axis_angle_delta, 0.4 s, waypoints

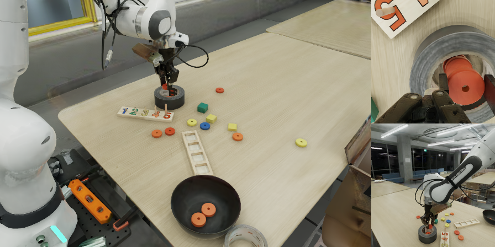R 572 215 90, 2 2 -100, 4 100 2, 36. Camera 3 -516 602, 54 58 -61, 74 -68 0

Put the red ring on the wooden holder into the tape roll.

position: 1.8 0.6 -2.1; rotation: -0.46 0.34 0.82 3.2; gripper: 0.0
